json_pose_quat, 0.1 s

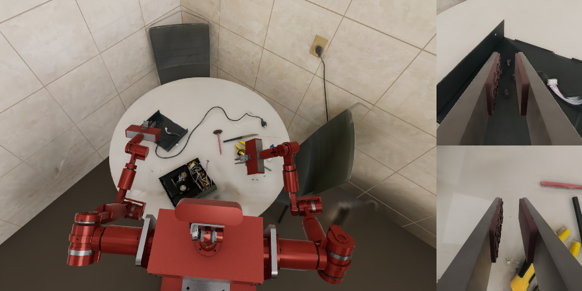R 470 -102 89, 20 54 -82, 94 13 31, 14. L 680 385 68, 85 -9 -52, -10 -100 0, 13. Camera -119 -17 1225, 51 2 -86, 7 -100 3
{"right": {"position": [0.470, -0.102, 0.089], "rotation": [0.095, -0.595, -0.745, -0.286], "gripper": 0.014}, "left": {"position": [0.680, 0.385, 0.068], "rotation": [0.026, 0.872, -0.041, 0.488], "gripper": 0.013}}

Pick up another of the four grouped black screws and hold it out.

{"right": {"position": [0.468, -0.106, 0.085], "rotation": [0.092, -0.605, -0.741, -0.275], "gripper": 0.015}, "left": {"position": [0.678, 0.385, 0.062], "rotation": [0.026, 0.873, -0.042, 0.485], "gripper": 0.011}}
